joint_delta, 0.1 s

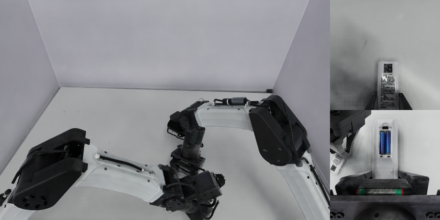R joints 45 136 104 -68 -25 72, 239 -62 15, -42 19 -89, 48 87 -4, 50. L joints -78 130 91 -21 -12 -21, 149 -115 14, 30 -42 -86, -82 -58 -1, 23. Camera -165 1 671, 76 0 -66, 1 -100 2

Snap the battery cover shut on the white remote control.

R498496495503503506490 L493451498470482488494
